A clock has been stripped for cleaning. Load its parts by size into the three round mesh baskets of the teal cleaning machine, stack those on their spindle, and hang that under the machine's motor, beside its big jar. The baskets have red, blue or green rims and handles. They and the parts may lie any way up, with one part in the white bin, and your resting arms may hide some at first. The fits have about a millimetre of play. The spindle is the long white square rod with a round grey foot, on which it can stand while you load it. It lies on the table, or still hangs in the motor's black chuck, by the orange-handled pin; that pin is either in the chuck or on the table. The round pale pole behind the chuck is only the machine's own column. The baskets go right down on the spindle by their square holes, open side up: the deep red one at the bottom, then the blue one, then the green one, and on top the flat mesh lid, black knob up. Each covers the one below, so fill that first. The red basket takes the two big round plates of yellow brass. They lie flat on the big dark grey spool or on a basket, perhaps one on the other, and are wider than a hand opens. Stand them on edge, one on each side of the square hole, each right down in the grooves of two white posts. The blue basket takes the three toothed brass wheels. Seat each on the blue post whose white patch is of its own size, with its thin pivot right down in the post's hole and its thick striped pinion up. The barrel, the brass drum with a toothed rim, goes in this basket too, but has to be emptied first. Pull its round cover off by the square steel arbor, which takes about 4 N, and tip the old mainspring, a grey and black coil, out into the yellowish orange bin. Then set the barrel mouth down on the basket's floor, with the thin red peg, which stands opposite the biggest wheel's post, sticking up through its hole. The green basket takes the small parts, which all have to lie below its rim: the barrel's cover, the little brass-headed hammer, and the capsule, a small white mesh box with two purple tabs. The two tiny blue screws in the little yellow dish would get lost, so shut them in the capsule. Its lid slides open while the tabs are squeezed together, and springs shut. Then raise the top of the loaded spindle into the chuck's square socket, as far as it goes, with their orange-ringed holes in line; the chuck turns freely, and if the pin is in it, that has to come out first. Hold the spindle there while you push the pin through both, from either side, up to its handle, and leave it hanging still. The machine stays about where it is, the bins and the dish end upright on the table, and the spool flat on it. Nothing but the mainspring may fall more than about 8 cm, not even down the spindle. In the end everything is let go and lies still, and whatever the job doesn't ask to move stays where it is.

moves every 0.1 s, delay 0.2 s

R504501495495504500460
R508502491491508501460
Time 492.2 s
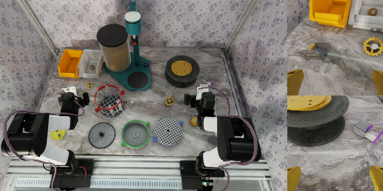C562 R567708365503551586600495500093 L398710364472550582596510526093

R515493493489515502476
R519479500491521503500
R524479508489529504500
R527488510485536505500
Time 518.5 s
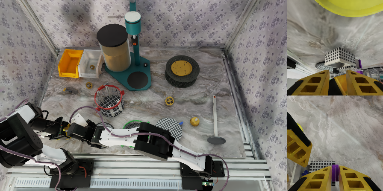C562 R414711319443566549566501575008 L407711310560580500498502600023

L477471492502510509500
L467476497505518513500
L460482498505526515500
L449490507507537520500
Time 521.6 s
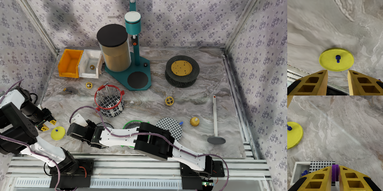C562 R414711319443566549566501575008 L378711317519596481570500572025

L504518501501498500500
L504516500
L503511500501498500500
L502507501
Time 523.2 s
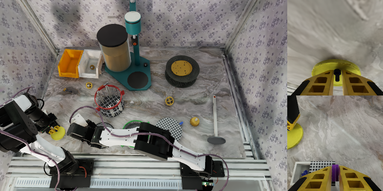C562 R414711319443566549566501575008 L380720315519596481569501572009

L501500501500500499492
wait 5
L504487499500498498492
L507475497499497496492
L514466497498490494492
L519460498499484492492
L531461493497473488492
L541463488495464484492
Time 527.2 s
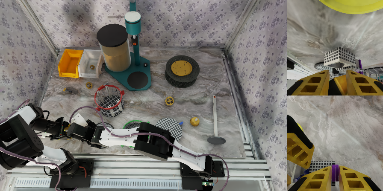C562 R414711319443566549566501575008 L407712311559581501496501600021

hold
hold
hold
R499485500 L496490493498501501500
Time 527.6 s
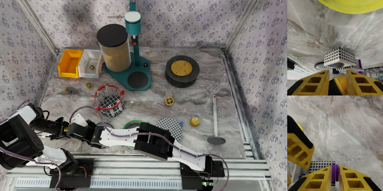C562 R414711319443566549566501575008 L407712311559581501497500600021

R498469500500500501492 L492480487496503502500
R506464505501501502492 L483473489496504507500
R514461510501501503492 L474471493497504512500
R527457508501500506492 L462473500501506523500
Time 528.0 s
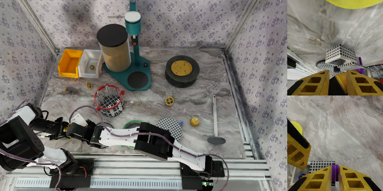C562 R414710319444567549567500575008 L406708310558582502499499600021

R537452507502499509492 L454475505504507532500
R551455506502498509492 L445477513509508543500
R556458503502497509492 L438478520514508551500
R565463500501495508492 L444483519514509549500
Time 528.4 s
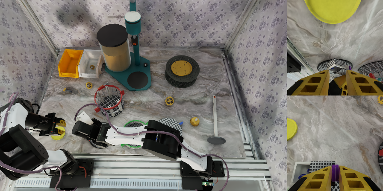C562 R428705320446568550568499574008 L396700313536593507506490599021

R569468498501494507492 L449486518514508546500
R572470497501494507492 L463496513508506533500
R572471497501494507492 L474503510504503522500
R565472498502494508492 L478502511503501515500
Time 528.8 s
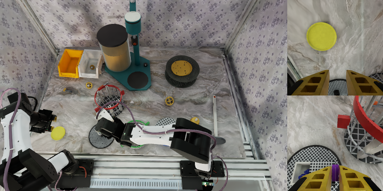C562 R455700320447568550567498574008 L387695316500598520522481596021

R559475499503495509492 L480500510503499511500
R540486497503495509492 L482498509502499510500
R525496494502494508492 L483498508502499509500
R509508494500494504492 L484498507502499509500
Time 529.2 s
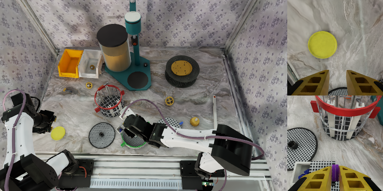C562 R478696320445566551567499574008 L385697317496598520525481595021

R502516495498495501492 L485498507502499508500
R496507497499496503492 L487498506501499507500
R494503498500496503492 L491499504501499505500
R495500498500497503492 L494500503500499503500
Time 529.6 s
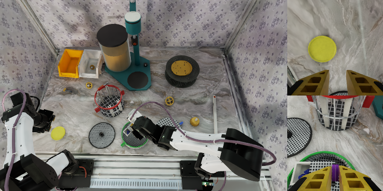C562 R482700319445567549566499575008 L383696318491597522525481595021

R496498498500497504492 L497500502
R496499498500497504492
R496499498500497503492
R497499499499497503492
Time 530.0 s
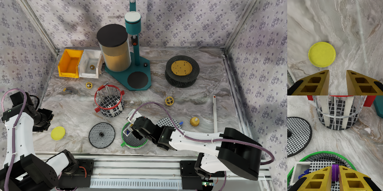C562 R482701319444567549565499576008 L381696319487597522526482595021

R497498499
hold
hold
hold
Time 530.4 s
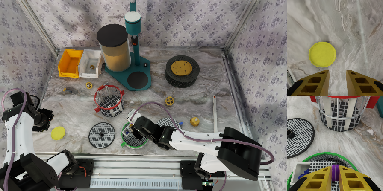C562 R481701319441565548564501577008 L381696319487597521526482595021

hold
hold
hold
hold
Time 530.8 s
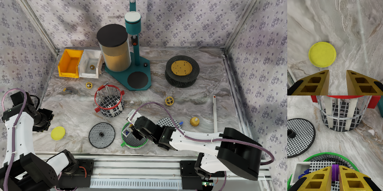C562 R481701318441565547563501577008 L381696319488597521525482595021

R496495502503500503492
R492491504505499507492
R492495503506498508492
R493500503506498508492
R496508502505498507492
R496513501505498505492
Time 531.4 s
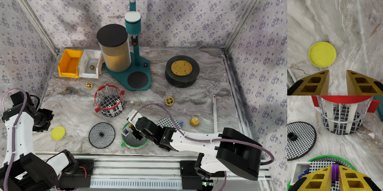C562 R480700319437560549562501578008 L381696319488597521525482595021

R498518501503499503492
R497519501502499502492
R497516501501499501492
R497513501
